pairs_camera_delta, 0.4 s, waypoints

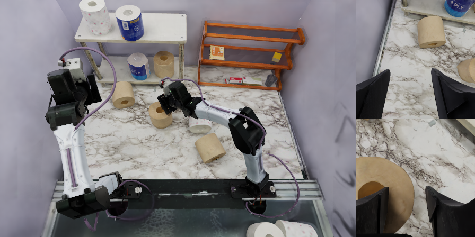R -58 -77 1020, -57 -23 79, 72 -61 34, 54. L -346 -98 768, -17 -48 86, 98 -18 10, 64. Camera 958, 0 -49 -87

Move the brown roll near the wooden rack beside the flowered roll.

R: position x=+16 y=-3 z=-30 rotation rx=-4.9 ry=+3.0 rz=-2.3 grip=+1 | L: position x=+45 y=-25 z=+17 rotation rx=-0.6 ry=+4.5 rz=+5.6 grip=-1
